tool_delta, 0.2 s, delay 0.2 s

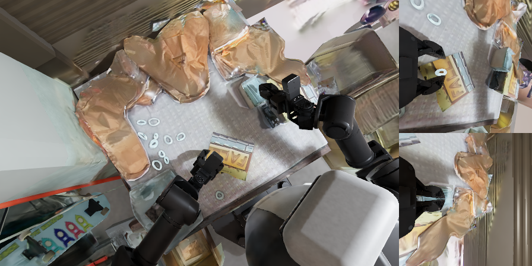R 247 893 284, -36 69 62, 86 0 51, 2. L 59 985 0, 37 82 43, 77 -1 -64, 54. Camera 1021, -1 99 10, 100 1 0

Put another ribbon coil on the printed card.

R500500500500500500498 L498407510493503511499
